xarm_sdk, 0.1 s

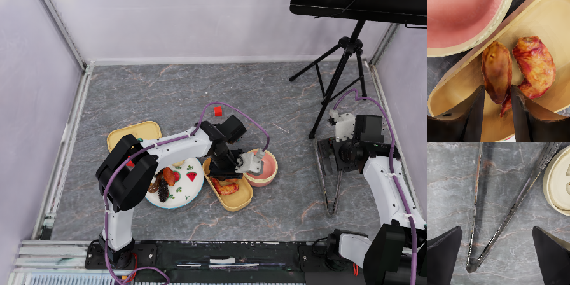R 254 -330 99, 50 5 -87, 22 -97 7, 84. L 248 8 32, -6 -33 -94, -99 17 0, 29. Camera -169 7 969, 49 3 -87, 1 -100 -3
right.set_servo_cartesian([253.9, -330.3, 98.7, 175.6, -29.6, 14.9])
right.set_gripper_position(850)
left.set_servo_cartesian([247.7, 8.5, 32.1, 180.0, -19.4, -99.8])
left.set_gripper_position(292)

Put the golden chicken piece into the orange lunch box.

right.set_servo_cartesian([254.0, -330.3, 98.8, 175.5, -29.7, 14.9])
left.set_servo_cartesian([248.2, 9.2, 32.3, 180.2, -19.1, -99.5])
left.set_gripper_position(0)
